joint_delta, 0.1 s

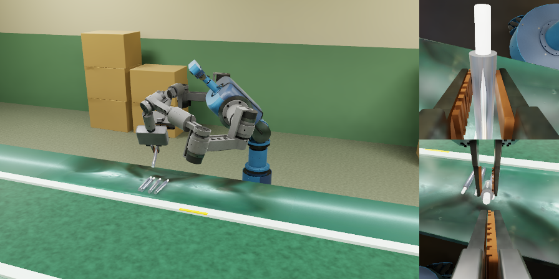R joints -132 -80 77 -69 33 -22, 526 113 157, 16 85 -50, 98 -19 -1, 0. L joints -62 50 -87 -125 81 51, 537 197 116, -8 -49 -87, -98 18 0, 14. Base. Camera 423 1984 818, -7 -94 -34, -100 8 0

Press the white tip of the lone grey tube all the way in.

R503506504502501501500 L500500500500500500486 B500500499
